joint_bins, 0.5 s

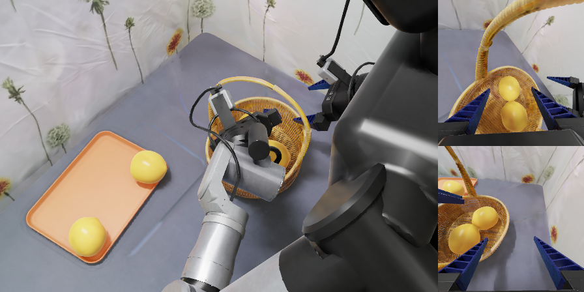R joints 49 -20 13 -141 -7 30 -89, 238 -229 103, 80 10 -59, 13 -99 1, 103. L joints -34 39 -60 -119 20 43 35, 320 -87 132, 42 -71 -57, -58 -69 43, 94. Camera 42 450 968, 29 -45 -84, -84 -55 0

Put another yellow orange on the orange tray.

128 128 128 128 128 128 128 255 134 98 117 178 111 102 134 236
